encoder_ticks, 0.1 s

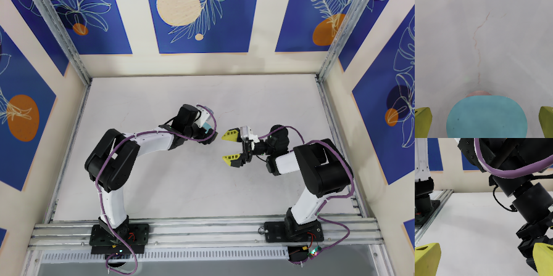R joints 15 98 26 71 -74 0, 258 -68 166, 1 100 0, 100 -1 -1, 75. L joints -35 109 64 3 4 4, 405 2 80, 57 -49 -66, -65 -76 0, 86. Camera -179 -9 961, 52 0 -86, -2 -100 -1
2219,3160,2347,2852,1201,2050,75,1645,3293,2782,2088,2095,2095,86

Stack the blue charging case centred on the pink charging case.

2219,3160,2347,2852,1201,2050,76,1649,3233,2764,2038,2100,2097,87
